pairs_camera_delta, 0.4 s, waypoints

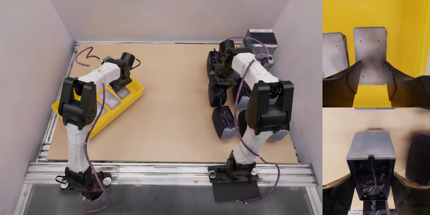R 270 -97 896, 2 20 98, 100 1 -3, 62. L -216 -108 984, -40 4 92, 70 -63 34, 43. Camera 842, -1 -47 -88

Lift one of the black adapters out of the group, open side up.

R: position x=-1 y=-5 z=-10 rotation rx=+0.2 ry=+0.0 rz=+0.0 grip=-21 | L: position x=+1 y=-15 z=-22 rotation rx=+2.0 ry=+0.8 rz=-0.4 grip=+26
